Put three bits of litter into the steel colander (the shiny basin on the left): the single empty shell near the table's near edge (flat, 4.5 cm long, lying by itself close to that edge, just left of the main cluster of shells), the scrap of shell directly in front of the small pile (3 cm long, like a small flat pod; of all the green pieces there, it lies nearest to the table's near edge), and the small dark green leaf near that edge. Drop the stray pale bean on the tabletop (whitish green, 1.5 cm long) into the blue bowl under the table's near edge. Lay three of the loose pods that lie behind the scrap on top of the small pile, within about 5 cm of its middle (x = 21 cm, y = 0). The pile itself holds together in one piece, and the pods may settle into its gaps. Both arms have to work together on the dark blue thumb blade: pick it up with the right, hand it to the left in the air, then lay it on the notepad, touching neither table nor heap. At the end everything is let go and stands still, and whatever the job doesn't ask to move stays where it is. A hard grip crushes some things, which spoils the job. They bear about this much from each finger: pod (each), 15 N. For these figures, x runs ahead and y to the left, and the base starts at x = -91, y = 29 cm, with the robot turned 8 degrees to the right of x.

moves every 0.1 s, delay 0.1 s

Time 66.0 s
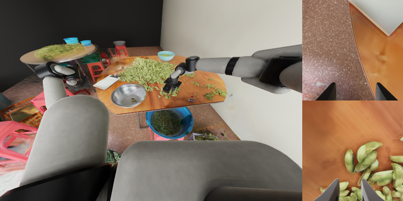C546 R539609368498600501417498556021e591530299 L396592366479577560594500533037e431584274

R501509499
R501506499
R500502500
hold
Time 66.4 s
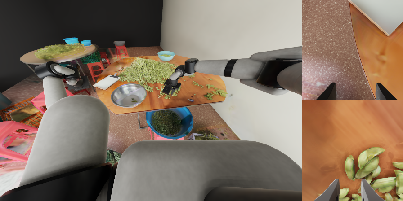C546 R539611367498600501417498556021e590531299 L396592366479577560594500533037e431584274

hold
hold
hold
hold
